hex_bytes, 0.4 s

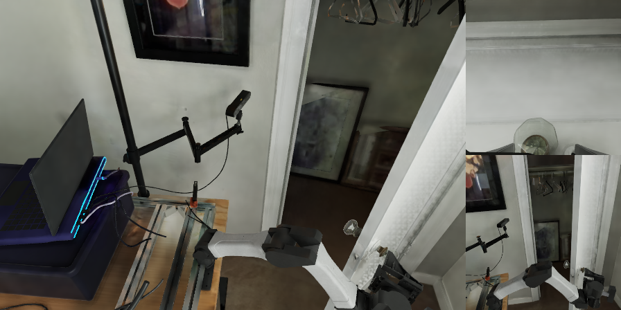R 459 783 462, 63 1 78, -3 100 1, 74. Camera 892, 0 62 78, 100 0 0

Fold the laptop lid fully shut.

8528B392880978D8A1010
